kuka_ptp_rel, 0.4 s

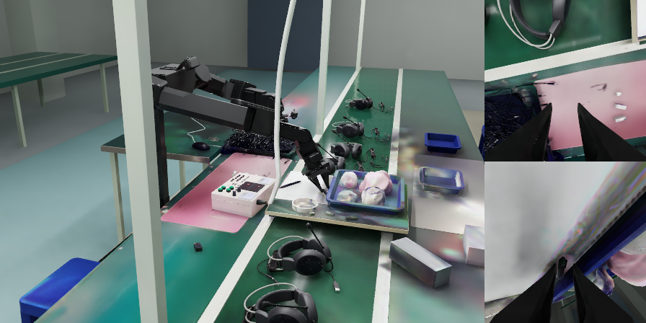R joints -78 -8 111 -23 -6 50 12, 664 -24 83, 47 -7 -88, 75 55 36, 26. L joints 30 -65 -39 114 66 28 -78, 380 354 158, 26 -5 -96, -17 -99 0, 40. Camera 954 -1725 812, -33 88 -34, 94 35 0

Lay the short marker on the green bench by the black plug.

R: PTP_REL {A1 0.00, A2 0.01, A3 -0.19, A4 -0.05, A5 0.15, A6 0.02, A7 0.17}
R: GRIP(26.8)
L: GRIP(39.5)
